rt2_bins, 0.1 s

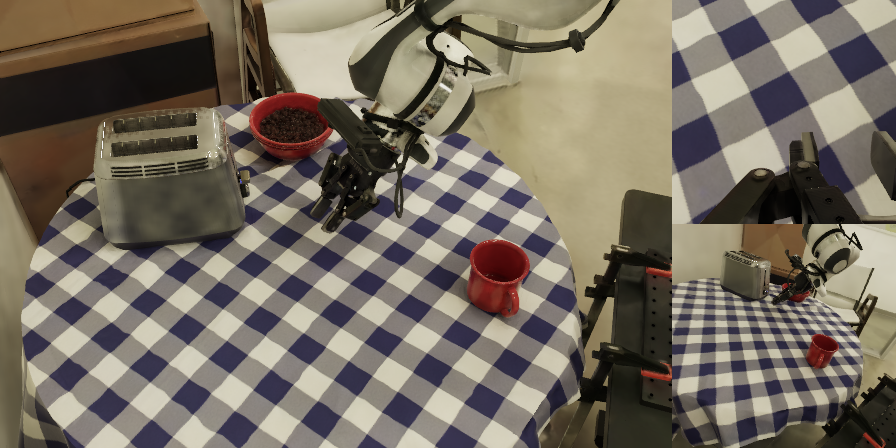R 666 -3 88, 45 50 -74, 69 -72 -7, 37. Camera 406 779 933, 20 -66 -72, -96 -30 0

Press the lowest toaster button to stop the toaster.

0 139 120 125 144 129 107 148
